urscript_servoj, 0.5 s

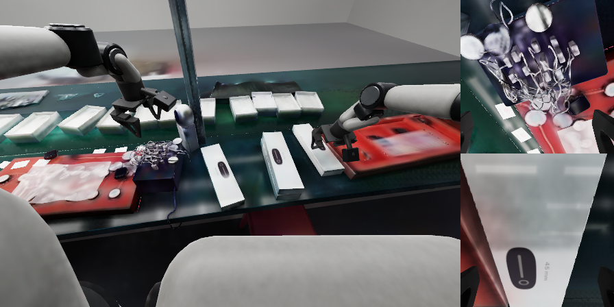R joints -66 50 -71 -74 -88 -50 -8, 544 -295 69, 29 4 -95, -15 99 0, 88. L joints -79 69 -69 -97 0 0 -80, 483 305 214, 0 0 -100, -95 30 0, 89. Torso joints 538. Base. Camera 63 59 519, 70 1 -72, 0 -100 -1
servoj([-1.1603, 0.8695, -1.2404, -1.2909, -1.5300, -0.8733, -0.1458]) # right
rq_move(4) # right
servoj([-1.3726, 1.2104, -1.2064, -1.6928, 0.0055, 0.0073, -1.3990]) # left
rq_move(2) # left
set_torso([0.538])
set_base([0.000, 0.000, 0.0000])

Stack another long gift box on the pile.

servoj([-1.1436, 0.8695, -1.2404, -1.2909, -1.5373, -0.8662, -0.1441]) # right
rq_move(0) # right
set_base([0.000, 0.000, 0.0004])
